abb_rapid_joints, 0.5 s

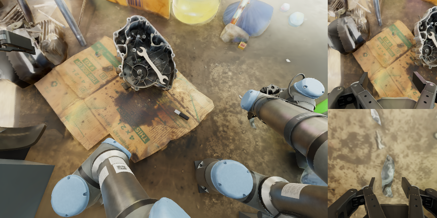R joints -118 -91 -139 -40 90 -26, 256 -545 34, 0 0 -100, -5 -100 0, 55. L joints -44 -54 -109 -84 71 40, 376 338 435, 49 3 -87, 3 -100 -2, 88. Camera 54 -18 755, 37 -7 -93, -9 -100 3
T_ROB_R: MoveAbsJ [-117.9,-90.9,-138.9,-40.1,90.4,-25.6], vmax, fine, tool0;
T_ROB_R: g_MoveTo 55.4;
T_ROB_L: MoveAbsJ [-44.0,-54.3,-109.4,-83.6,71.1,39.9], vmax, fine, tool0;
T_ROB_L: g_MoveTo 87.6;

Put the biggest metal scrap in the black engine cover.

T_ROB_R: MoveAbsJ [-117.9,-92.2,-139.3,-38.3,90.4,-25.5], vmax, fine, tool0;
T_ROB_R: g_MoveTo 54.6;
